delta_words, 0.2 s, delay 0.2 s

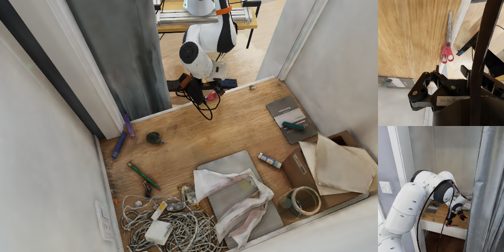R 120 946 674, 37 90 24, -55 0 84, 70. Camera 993, 0 89 45, 100 0 0

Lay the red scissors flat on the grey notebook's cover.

R right 3 down 14 near 4 ccw 1
